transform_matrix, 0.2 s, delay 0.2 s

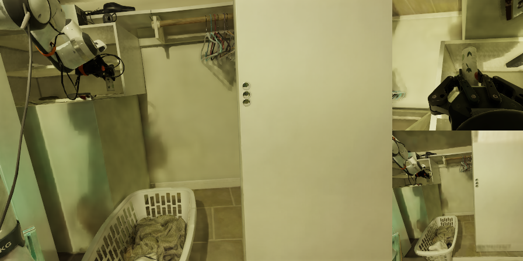R 549 -552 913, 49 -62 -61, 78 62 -1, 41. Camera -591 -78 833, 70 -68 -22, -71 -70 -9
matrix: -0.388 0.783 0.486 0.549 0.477 0.622 -0.621 -0.552 -0.789 -0.009 -0.615 0.913; gripper: 0.041

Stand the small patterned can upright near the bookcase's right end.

matrix: -0.385 0.775 0.501 0.572 0.483 0.632 -0.607 -0.564 -0.787 0.008 -0.617 0.897; gripper: 0.001
